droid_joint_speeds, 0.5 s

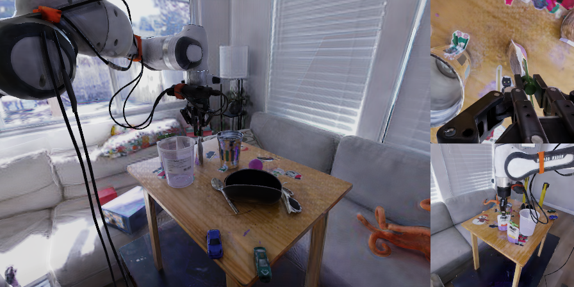R joints 6 17 8 -85 -3 100 -10, 628 137 123, -2 -1 -100, -43 90 0, 18. Camera 133 -456 400, 64 66 -39, 71 -71 -2

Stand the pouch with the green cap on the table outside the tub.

[0.00, 0.01, 0.00, 0.01, -0.01, -0.01, 0.00, 1.00]
